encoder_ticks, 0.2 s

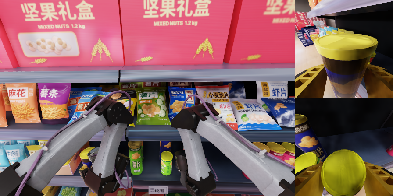R joints 30 170 52 87 42 20, 389 -182 -186, 89 -26 -38, -27 -96 2, 66. L joints -31 164 42 73 -76 -48, 314 279 -138, 63 75 -18, 76 -64 -1, 68. Camera -132 -6 385, 91 5 -40, 4 -100 -2
2387,3981,2637,3042,2523,2276,66,1696,3914,2527,2879,1179,1504,68

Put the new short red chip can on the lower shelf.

2323,4025,2701,3049,2455,2217,56,1696,3914,2527,2879,1179,1504,57
